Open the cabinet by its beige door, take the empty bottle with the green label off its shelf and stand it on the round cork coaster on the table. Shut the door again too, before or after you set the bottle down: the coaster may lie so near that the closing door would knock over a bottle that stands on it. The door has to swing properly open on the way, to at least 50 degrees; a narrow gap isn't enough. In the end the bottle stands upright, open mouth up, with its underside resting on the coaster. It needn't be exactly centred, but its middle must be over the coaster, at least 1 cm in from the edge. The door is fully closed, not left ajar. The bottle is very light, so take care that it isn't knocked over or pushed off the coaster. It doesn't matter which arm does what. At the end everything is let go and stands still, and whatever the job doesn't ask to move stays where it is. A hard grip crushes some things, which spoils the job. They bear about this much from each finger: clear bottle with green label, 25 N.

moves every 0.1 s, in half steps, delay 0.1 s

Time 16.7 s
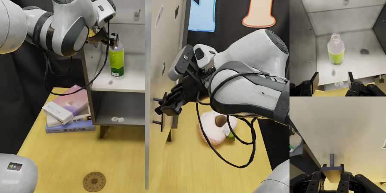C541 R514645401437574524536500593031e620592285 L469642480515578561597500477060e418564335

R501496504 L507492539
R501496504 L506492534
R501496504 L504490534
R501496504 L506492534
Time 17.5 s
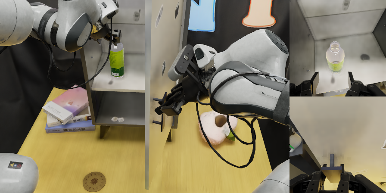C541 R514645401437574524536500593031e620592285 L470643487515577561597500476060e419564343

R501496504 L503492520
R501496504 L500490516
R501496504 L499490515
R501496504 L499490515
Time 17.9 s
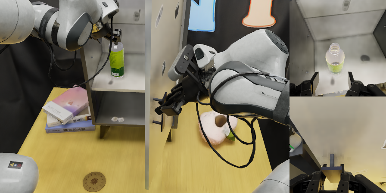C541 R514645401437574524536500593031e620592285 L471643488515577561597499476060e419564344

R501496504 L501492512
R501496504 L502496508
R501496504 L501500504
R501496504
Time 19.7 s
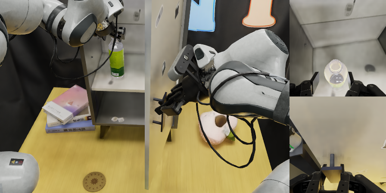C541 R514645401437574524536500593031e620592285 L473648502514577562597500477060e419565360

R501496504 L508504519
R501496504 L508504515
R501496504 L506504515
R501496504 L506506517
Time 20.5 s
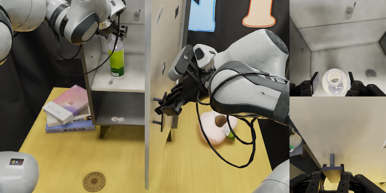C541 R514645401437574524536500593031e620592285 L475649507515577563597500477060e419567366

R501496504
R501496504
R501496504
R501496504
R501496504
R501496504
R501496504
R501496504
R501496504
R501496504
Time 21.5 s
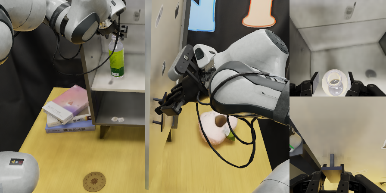C541 R514645401437574524536500593031e620592285 L475649508515577563597500477060e419567366

R501496504 L502500500500502500467
R501496504 L502500500500502500467
R501496504 L502500500500502500469
R501496504 L502500500500502500487
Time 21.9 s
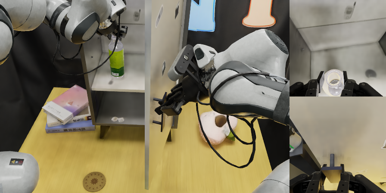C541 R514645401437574524536500593031e620592285 L475649508515577562597500477033e419567366

R501496504
R501496504
R501496504 L500492500
R501496504 L500482498
R501496504 L499466494
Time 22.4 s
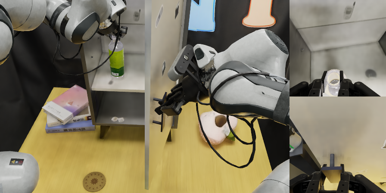C541 R514645401437574524536500593031e620592285 L475649508515577562597500477027e419567366

R501496504 L497452488
R501496504 L496460484
R501496504 L494468483
R501496504 L491480480
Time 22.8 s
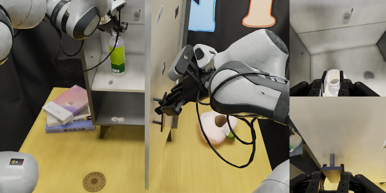C541 R514645401437574524536500593031e620592285 L476645509516576562597500475027e419567366

R501496504 L491486480
R501496504 L492488481
R501496504 L492488481
R501496504 L492490481
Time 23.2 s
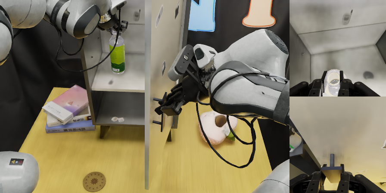C541 R514645401437574524536500593031e620592285 L476644508516577562597500476027e419567365

R501496504 L492494483
R501496504 L493500487
R501496504 L496504491
R501496504 L497506495
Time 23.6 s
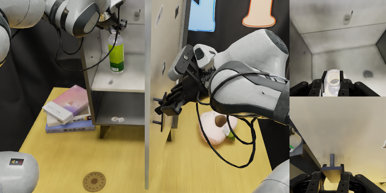C541 R514645401437574524536500593031e620592285 L475642507515577562597500476027e419566363

R501496504 L498504500
R501496504
R501496504 L501498506
R501496504 L501498506
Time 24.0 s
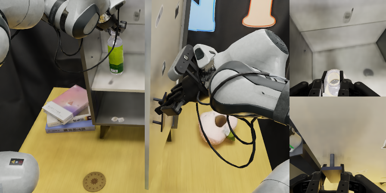C541 R514645401437574524536500593031e620592285 L475643506515577562597500476027e419566362

R501496504 L501498506
R501496504 L501498506
R501496504 L501498506
R501496504 L501498506
R501496504 L501498506
R501496504 L501498504
R501496504 L501500504
R501496504
R501496504
R501496504
R501496504 L500502482
R501496504 L499502461
R501496504 L496502431500504500500
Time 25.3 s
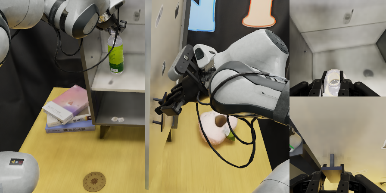C541 R514645401437574524536500593031e620592285 L475642506515577562597500476027e419566361

R501496504 L492500403500508500500
R501496504 L486498396500508502500
R501496504 L480496388503514503500
R501496504 L478496382503518503500
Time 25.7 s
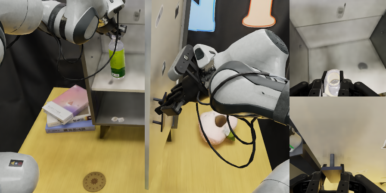C541 R514645401437574524536500593031e620592285 L476643497520577561596498471027e420564354

R501496504 L480498379503522503500
R501496504 L481500404500516502500
R501496504 L481502404500520502500
R501496504 L485506401500524502500
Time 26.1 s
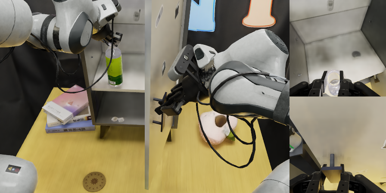C541 R514645401437574524536500593031e620592285 L475642483525577559592499461027e417563341

R501496504 L484510391500528502500
R501496504 L487510409500520500500
R501496504 L485524409498522500500
R501496504 L485538409498526500500
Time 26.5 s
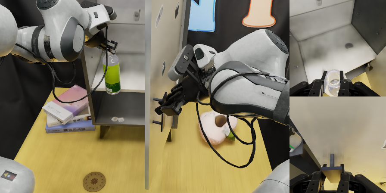C541 R514645401437574524536500593031e620592285 L473644472532576556587500450027e411564333

R501496504 L484554405498532500500
R501496504 L488542425498524500500
R501496504 L488550433500524500500
R501496504 L488556441501526498500
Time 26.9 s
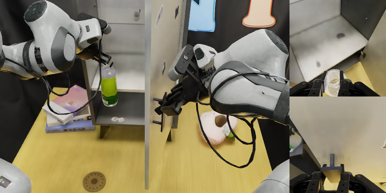C541 R514645401437574524536500593031e620592285 L471651463539577550579500439027e404565329

R501496504 L486568442501532498500
R501496504 L485580444501534498500
R501496504 L488584447501536498500
R501496504 L490582451501536498500
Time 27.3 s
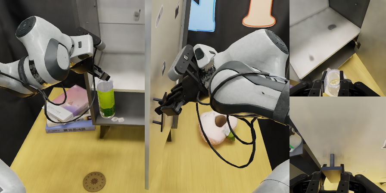C541 R514645401437574524536500593031e620592285 L469660457545577545570500429027e397565332

R501496504 L493580454501536498500
R501496504 L494580456501536498500
R501496504 L493578461501534496500
R501496504 L493578461501534496500
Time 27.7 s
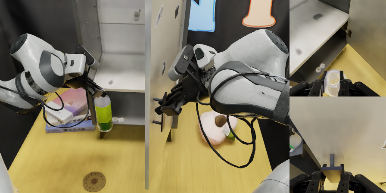C541 R514645401437574524536500593031e620592285 L466674452552578535555501417027e389566341

R501496504 L490578459501534496500e458518555
R501496504 L492576459501534496500e463518554
R501496504 L491576455501534496500
R501496504 L490574451499536496500
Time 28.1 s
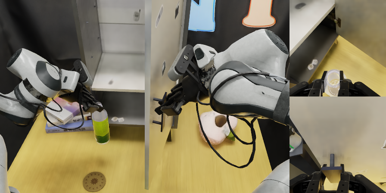C541 R514645401437574524536500593031e620592285 L462690446558578524538501407027e383569351

R501496504 L488574449499536496500
R501496504 L495548462499526496500
R501496504 L492544459499524496500
R501496504 L489544451501526496500
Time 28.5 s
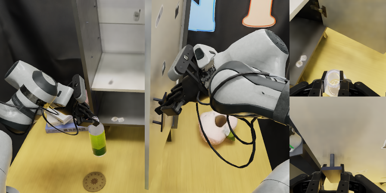C541 R514645401437574524536500593031e620592285 L459701440561578515524500403027e380571358

R501496504 L480552441501530496500
R501496504 L485540452499524496500
R501496504 L484542450499526496500
R501496504 L486546450501528496500
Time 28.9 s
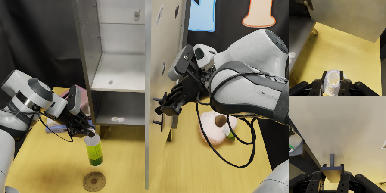C541 R514645401437574524536500593031e620592285 L455709433563578507511500401027e378573361

R501496504 L484552448501528498500
R501496504 L490542457501522498500e483516525
R501496504 L499538469499516496500
R501496504 L506534480499512496500
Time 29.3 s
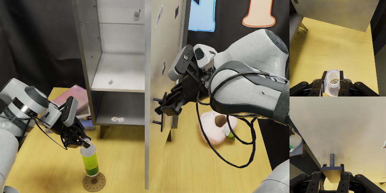C541 R514645401437574524536500593031e620592285 L451717427563578500500500400027e377575365

R501496504 L507534488501508496500
R501496504 L510528498501506496500
R501496504 L512520507503504495500
R501496504 L515512511504502493500
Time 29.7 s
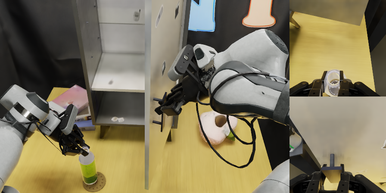C541 R514645401437574524536500593031e620592285 L450724422562578496496498400027e377576370

R501496504 L516508515504502493500
R501496504 L516510515504502493500
R501496504 L516510517504502493500
R501496504 L516512517504500493500
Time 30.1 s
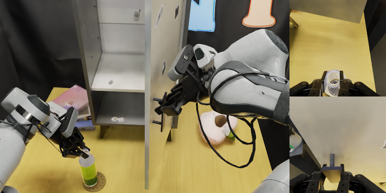C541 R514645401437574524536500593031e620592285 L449726422562578496495498400027e375578373

R501496504 L516508517504500493500
R501496504 L516502517504500493500
R501496504 L516498517504502493500e478520509
R501496504 L514494517505502495500e481516507
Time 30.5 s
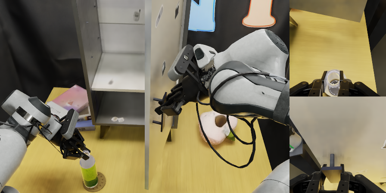C541 R514645401437574524536500593031e620592285 L450728422562578496495498400027e374580376

R501496504 L514494517503500495500
R501496504 L514494515
R501496504 L513494513
R501496504 L511496510
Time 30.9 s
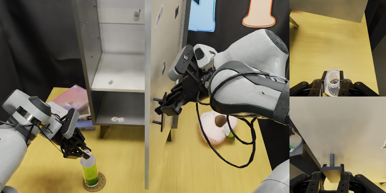C541 R514645401437574524536500593031e620592285 L451728423563577496495499400027e373581376

R501496504 L505498505
R501496504
R501496504
R501496504
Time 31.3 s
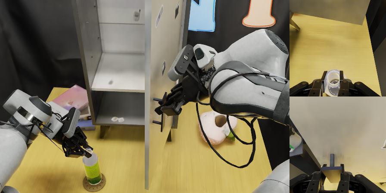C541 R514645401437574524536500593031e620592285 L452728424565576497495500400027e371583377

R501496504 L496500499
R501496504 L496500499
R501496504 L496500499
R501496504 L496500499
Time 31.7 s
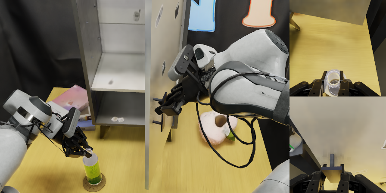C541 R514645401437574524536500593031e620592285 L452728424565576497495500400027e371583377

R501496504 L496500499
R501496504 L496500499
R501496504 L496500499
R501496504 L496500499500502502538
R501496504 L498500499500502502538
R480498509502510501490 L497498497500502502537
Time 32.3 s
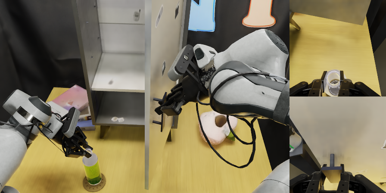C541 R514645401437574524536500593031e620591285 L452728424564576497495500400035e371583377

R459498516502518501490 L497498497500500502522
R433498528502528500490 L489490498500500500508
R418498536500536500490 L483480498
R422498537500534498490 L481476496
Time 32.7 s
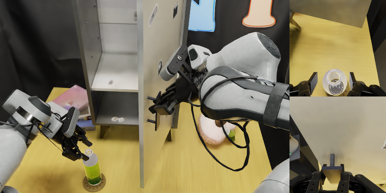C541 R508645403438572530543499590031e617588287 L451727425565576497496500400065e370582376

R422500543498534499490 L470466493
R419500548496536499490 L460458489499504504500
R420500552496536499490e382430540 L455456484497504507500e569434426
R419500558496538499490 L448446479496504509500
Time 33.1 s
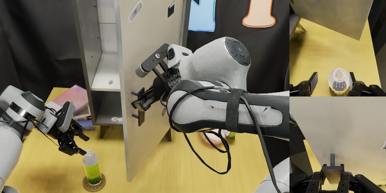C541 R497645409443572540557498582031e606578294 L448721428567574499497502400065e371579368

R421500564496540499490 L445440474496504509500
R425500565496538499490 L447440474494504510500
R430500568496538499490 L450442473494504508500
R433500571496538499490 L459442475493502504500
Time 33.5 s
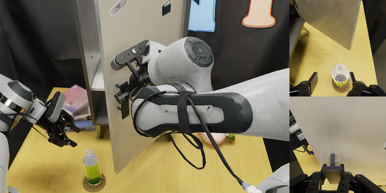C541 R485645417451572550570499571031e588570300 L441710428565576499496503400065e379571354

R439500572496538499490 L471440480
R442500575496538499490 L484442485
R445500579496540499490 L498438490
R449500578498538499490 L507438494500500492500
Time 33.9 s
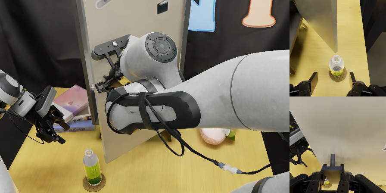C541 R474645427460572556582499558031e569567305 L433704426561579497495499400065e382569343

R454500583498540499490 L513448495502500491500
R458500584498540499490 L518460496502500491500
R464500581497540497490 L521472493500502492500
R468500584497540497490 L522480491498502492500
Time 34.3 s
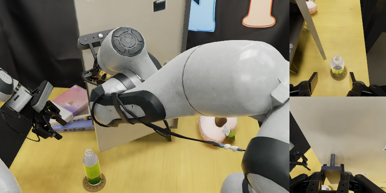C541 R466645439470572562590501543031e554568312 L431699426561579498496500400065e381569337

R471500587497542497490 L522484491498502492500
R475500584499540496490 L522484491498502492500
R480500589499542494490 L519484493501502494500
R482500590501544494490 L516486496
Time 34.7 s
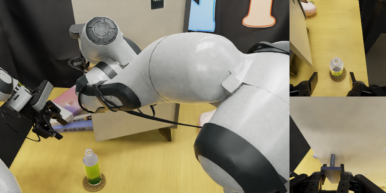C541 R461645451478573565596503529031e544571319 L432698425562578497495500400065e381570336

R486500588503544493490 L510492498e501500494
R493500565506538492490 L505498497e506498499
R498500560508536492490 L501502496
R499500556508534492490 L499504496
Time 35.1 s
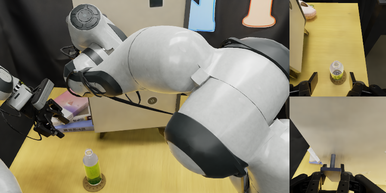C541 R457645463487575564599504516031e534575327 L434696425564577497494500400065e379570335

R500500553508534492490
R500500551508532492490
R501500547508530492490
R501500541508528492490
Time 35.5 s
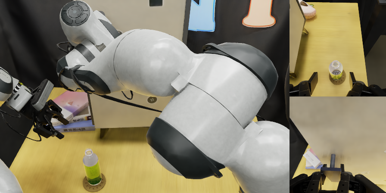C541 R457645468492575565600503508031e529578330 L434696425564577497495500400065e380570334

R502502536506524492490
R502502534506524492490
R503502532506522492490 L498504500
R503502532506522492490 L498504500
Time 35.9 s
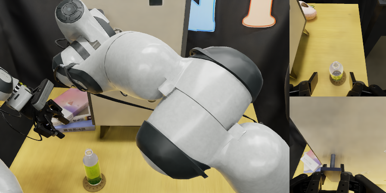C541 R456645473497575566600503502031e524582332 L434696425564576497495500400065e380570334

R504502526506520492490 L496504501
R505502519506518492490 L496504501
R506502515507516494490 L496504501
R505502513507516494490 L498504500
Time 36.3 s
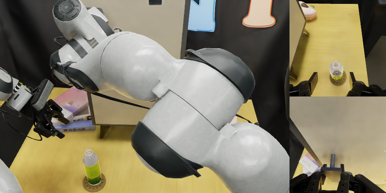C541 R456645475499575566600502500031e522583333 L434696425564576497495501400065e380570334

R505502511507516494490 L498504500
R505502511507514494490 L498504500
R504502509507512494490 L498504500
R504502507507506494490 L498504500
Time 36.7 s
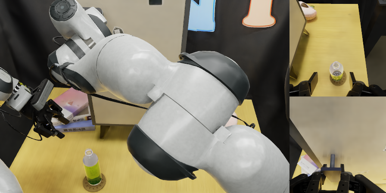C541 R456645475501575566600502496031e521585333 L434696425564576497495501400065e380570334

R503504503503504495490 L498504500
R504504499 L498504500
R503504497
R503504495
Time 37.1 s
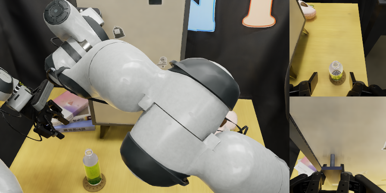C541 R456645477506573568600500492031e518588332 L434696425564577497495500400065e380570335

R503504495
R503504495 L499498504
R503504495 L499498504
R503504495 L499498504
R503504495 L499498504
R503504495498498500540 L499498504
R503504495498498500540 L499498504
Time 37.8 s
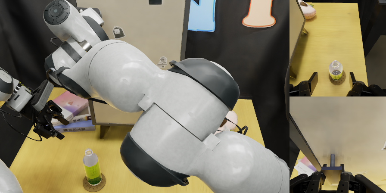C541 R456645477506573568600500492031e518588332 L434697425564577497495500400065e381570335

R503504495498498500540
R506514492498498499532
R508526482496498499520
R508528473494500499507
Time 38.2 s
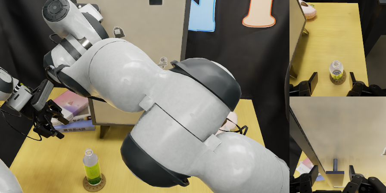C541 R455642477505571570600500493069e518587332 L434696425564577497495500400065e381570335

R508518457
R507508443
R507490426
R508480414494502501500
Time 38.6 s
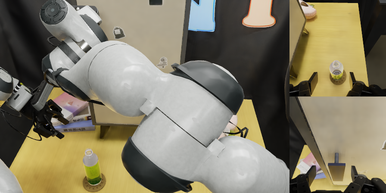C541 R455641473504571570600500494072e519587328 L434696425564577497495500400065e381570335

R511464417494504499500
R514452427494504499500
R518454446494506499500
R519458460496506499500
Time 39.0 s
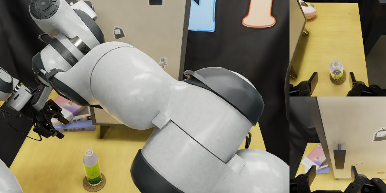C541 R453632461503572569600500495072e523584320 L434696425564577497495500400065e381570335

R520480479496506499500
R516498490498506499500
R513510495498506499500
R514514497497506497500
